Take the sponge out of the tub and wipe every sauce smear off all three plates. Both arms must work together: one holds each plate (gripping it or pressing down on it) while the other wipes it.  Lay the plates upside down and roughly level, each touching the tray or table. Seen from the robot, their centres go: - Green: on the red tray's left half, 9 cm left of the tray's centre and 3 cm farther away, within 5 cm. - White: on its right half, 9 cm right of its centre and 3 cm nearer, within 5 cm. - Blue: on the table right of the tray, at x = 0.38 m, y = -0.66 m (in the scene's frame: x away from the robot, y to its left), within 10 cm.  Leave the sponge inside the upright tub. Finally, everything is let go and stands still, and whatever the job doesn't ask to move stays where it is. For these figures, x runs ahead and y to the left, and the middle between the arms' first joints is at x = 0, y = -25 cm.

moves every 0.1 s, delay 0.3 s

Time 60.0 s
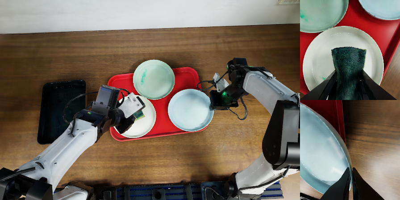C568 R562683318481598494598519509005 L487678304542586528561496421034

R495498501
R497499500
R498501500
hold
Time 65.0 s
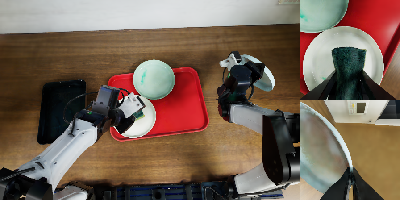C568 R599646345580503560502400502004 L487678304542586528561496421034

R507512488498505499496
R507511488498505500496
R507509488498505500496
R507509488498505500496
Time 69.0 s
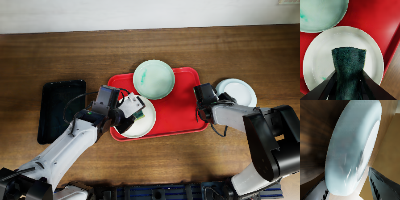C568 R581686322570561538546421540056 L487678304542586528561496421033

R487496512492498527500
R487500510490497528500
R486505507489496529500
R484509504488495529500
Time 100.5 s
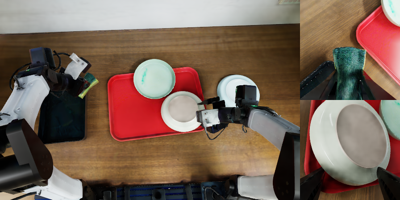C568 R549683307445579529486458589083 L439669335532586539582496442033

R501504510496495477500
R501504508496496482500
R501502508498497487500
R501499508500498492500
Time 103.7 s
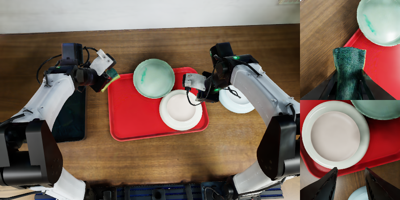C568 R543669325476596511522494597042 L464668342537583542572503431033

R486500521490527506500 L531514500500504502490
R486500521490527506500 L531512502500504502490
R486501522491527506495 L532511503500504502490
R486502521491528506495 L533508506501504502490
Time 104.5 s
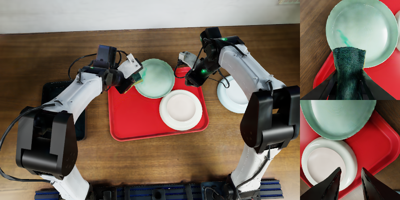C568 R535670341473596507566513574031 L487675342541584536561504421033

R490504512492520505500 L521502507502502502490
R492506511492519505500 L517501507503501501490
R492507511493518504500 L515501507503501501490
R492509511493517504500 L516501507
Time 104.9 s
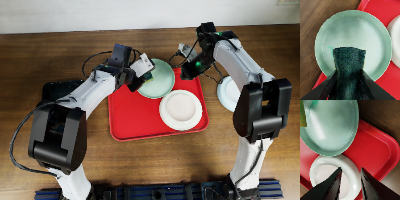C568 R532672348471595506581521555030 L497676344543583536557506418033

R494507506495512503500 L512501505
R494505506496511503500 L509500505502500501490
R494504507497510503500 L507499506
R494505509497511503500 L509499506502500501490
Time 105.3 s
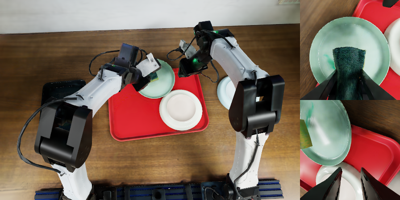C568 R531675350470595505588526541030 L501677345543583536555507417033

R494507509497511503500 L509500505
R495505507498509503500 L508501503502501501490
R495504506498508503500 L507501503
R496504506498507503500 L506501504
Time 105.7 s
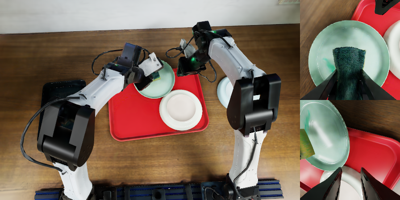C568 R530676352469595505591528532030 L503677346543583536554508417033

R496504505498505502500 L505500504
R497503504499504502500 L504500504
R497501503500502502500 L504499504
R498500503 L503499504
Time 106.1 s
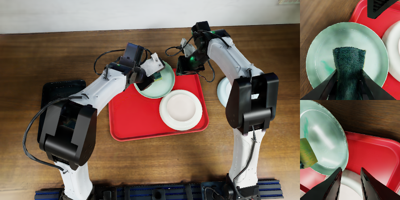C568 R529677354468595505592530525030 L504677346543583536554508416033

R498500502 L503499504
R498501503 L502500503
R499501502 L501500502
hold
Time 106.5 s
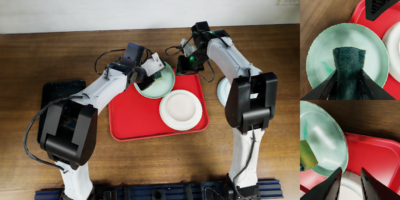C568 R529677354468594505592530524030 L505677346543583536554509416033

hold
hold
hold
hold
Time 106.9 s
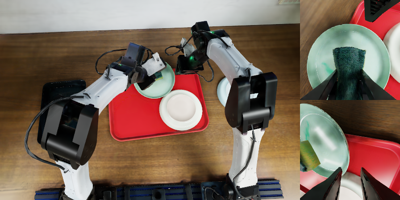C568 R529677354467594505592531524030 L505677347542583537554510416033

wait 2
R499502501
R497505501
R493511502500500500495
R490514503500500501495
R491512500
R491512497
R493511497
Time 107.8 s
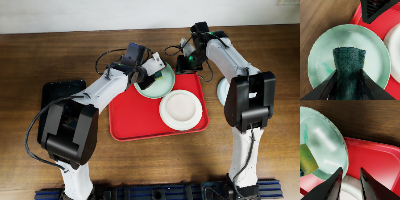C568 R528680356466594507592532524026 L505677347542583537554510416033

R494512496
R494513494497500499493
R495514493497500499493
R495514493
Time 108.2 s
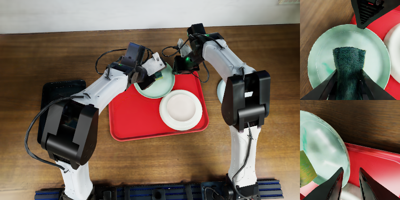C568 R525682358465593508592532524026 L505677347542583537554510416033

R496512493
R497513492497500499500
R498514491497500499500
R499513491496500499500
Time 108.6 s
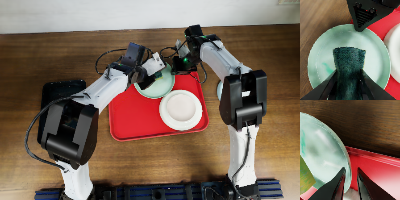C568 R524684358465593509592532524019 L505677347542583537554510416033

R499511490496499499500
R499509491497499499500
R499507491497499499500
R499506491497499499500
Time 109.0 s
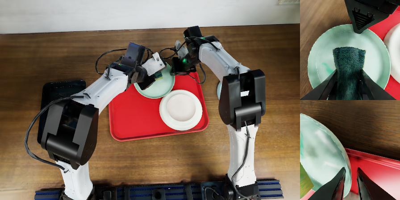C568 R523686358465593508592532524019 L505677347542583537554510416033

R499506492497499499494
R500506492497499499494
R501505494
R501503496
R501501498
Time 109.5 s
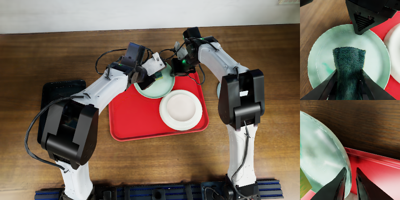C568 R523687357465593507592532524014 L505677347542583537554510416033

hold
R500500500500500500494
R500500500500500500494
R500500500500500500491
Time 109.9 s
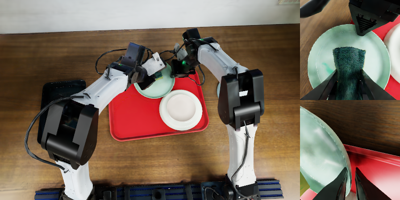C568 R523688356465594505592532523014 L505677347542583537554510416033

R501500500500500499493
R502501501501500498494
R503501501501501498495
R503501501501501498495
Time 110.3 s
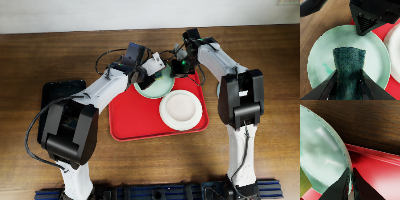C568 R522687356464593505591534524006 L505677347542583537554510416033

R503501500
R503501500
R503501500
R503501501
R503501501
R503501501
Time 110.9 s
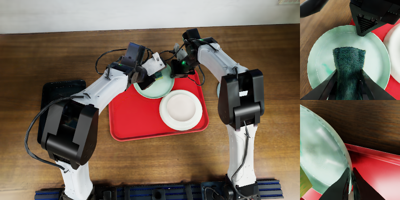C568 R522687356463593505591535523006 L505677347542583537554510416033

R503501501
R503501501
R503501501
R503501501
R502501501
R502501501
R502501501
R502501501
R502501501
R502501501 L500505500
R502501501 L500509500
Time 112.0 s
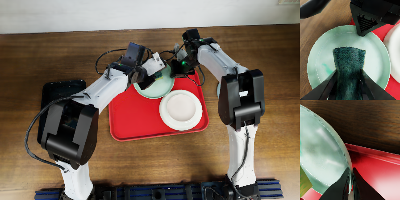C568 R522687356464593505591534523006 L505677347542583537554510416033

R502501501 L499523500
R502501501 L497536498498501501490
R502501501 L494543493496501501490
R502501501 L490545488495501502490
R502501501 L489534491495504502490
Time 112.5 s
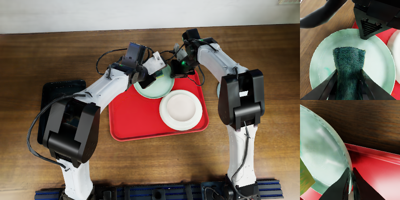C568 R522687356464593505591534523006 L506679351544580541554513417033

R502501501 L489524496496506503490
R502501501 L490516503496510503490
R502501501 L490514509496512504490
R502501501 L492513513498513504490
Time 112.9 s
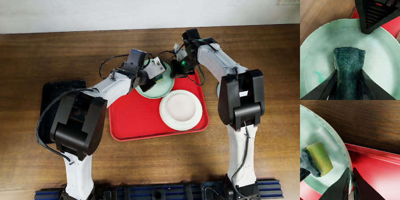C568 R522687356464593505591534523006 L506687350545581539552512415033

R502501501 L493514514499513505490
R502501501 L492515510500509505490
R502501501 L490517504499505504490
R502501501 L486518494498498503490
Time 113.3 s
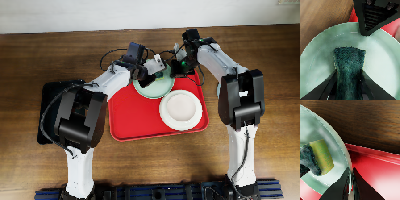C568 R522687356464593505591534523006 L508686354549582531541510409033

L484518487497493502490
L482520480496490502490
L482519475494487503490
L483519480492492504490
